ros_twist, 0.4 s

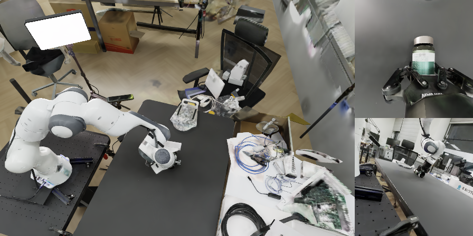R 600 221 21, -2 34 -94, 100 5 0, 64. Camera 770 -262 1188, -14 56 -81, 97 24 -1

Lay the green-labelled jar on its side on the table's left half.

twist: {linear: {x: 0.004, y: 0.001, z: 0.009}, angular: {x: 0.02, y: -0.01, z: 0.02}}
gripper: {position: 0.084}
